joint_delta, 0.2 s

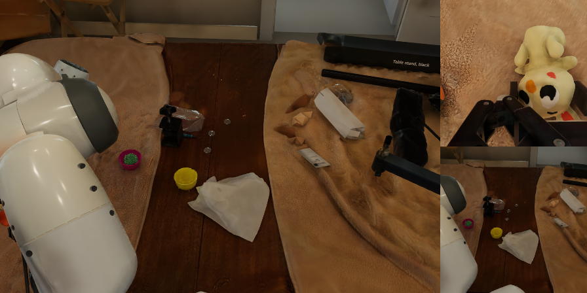R joints 16 51 -13 -82 50 111 48, 645 210 32, -23 56 -79, 93 38 0, 64. Camera -206 -37 892, 68 -21 -70, -31 -95 -2

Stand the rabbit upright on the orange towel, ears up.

R499498500496501501497459
